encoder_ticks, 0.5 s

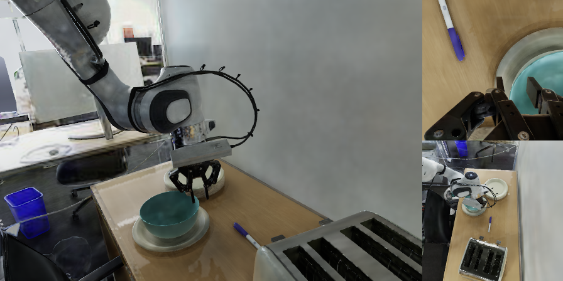R joints -3 32 9 -114 -14 148 -49, 619 60 122, 6 -4 -100, -90 43 -8, 35. Camera 263 -455 525, 58 73 -36, 77 -64 -6
2009,2411,2154,751,1886,3730,1489,35

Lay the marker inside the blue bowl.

1932,2508,2184,909,1900,3637,1293,35
